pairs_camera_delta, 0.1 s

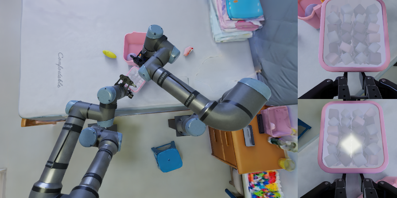R -44 -195 915, -24 40 88, -81 -58 4, 27. L -140 -62 897, 16 -14 98, 81 58 -5, 27. Camera 1091, 4 -14 -99

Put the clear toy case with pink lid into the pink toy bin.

R: position x=+14 y=-1 z=-39 rotation rx=-1.5 ry=+1.2 rz=+12.8 grip=-1 | L: position x=-9 y=-30 z=-40 rotation rx=+0.4 ry=+2.2 rz=+12.3 grip=-1
